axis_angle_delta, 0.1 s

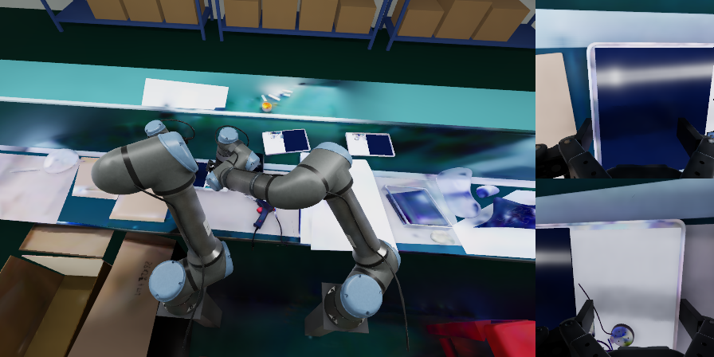R 537 251 22, 0 22 -98, -2 -97 -22, 88. L 544 414 28, -1 -23 -97, -3 -97 23, 87. Camera -186 -10 1079, 57 2 -82, 7 -100 2

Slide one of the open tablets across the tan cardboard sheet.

right position: -0.5 1.6 0.3; rotation: 0.37 -0.17 -0.91 1.1
left position: -0.2 1.2 -0.1; rotation: 0.14 -0.06 -0.99 1.1; gripper: 8.8
